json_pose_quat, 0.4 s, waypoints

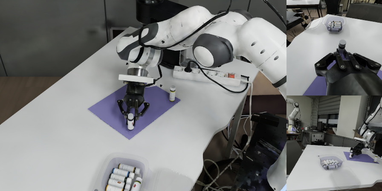R 599 11 47, -29 76 -58, 93 36 0, 23. Camera 112 762 962, 38 -66 -65, -87 -50 0
{"arm": {"position": [0.599, 0.011, 0.047], "rotation": [0.378, -0.503, -0.732, -0.259], "gripper": 0.023}}

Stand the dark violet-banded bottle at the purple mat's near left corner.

{"arm": {"position": [0.604, 0.014, 0.036], "rotation": [0.383, -0.507, -0.724, -0.267], "gripper": 0.000}}
